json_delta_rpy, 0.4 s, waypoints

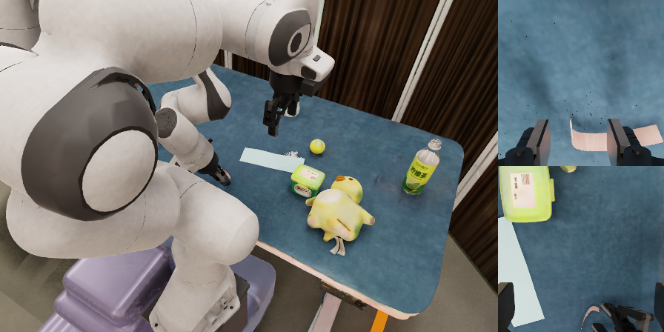R 331 -246 305, -1 0 -100, -100 -2 1, 85. L 287 -82 37, 41 -14 -90, 33 94 1, 35. Camera -225 -522 830, 56 37 -74, 56 -83 0

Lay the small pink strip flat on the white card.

{"left": {"position": {"x": 0.0, "y": -5.0, "z": -9.5}, "rotation": {"roll": 0.0, "pitch": 0.9, "yaw": 0.1}}}
